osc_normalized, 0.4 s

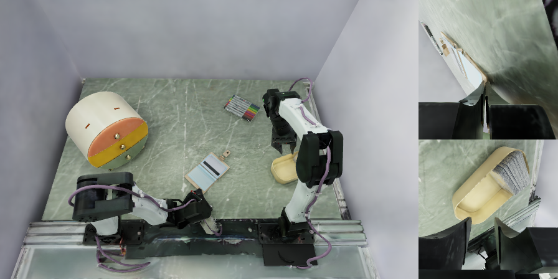R 286 -326 113, -4 -45 -89, -24 -86 45, 36. L 151 4 11, 58 -50 -64, -46 45 -77, 0. Camera -180 10 948, 52 -4 -85, -1 -100 4

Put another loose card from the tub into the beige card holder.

[-0.005, -0.219, -0.089, -0.075, -0.040, -0.205, 0.20, 0.002, -0.001, -0.001, 0.000, 0.000, 0.000, 1.00]
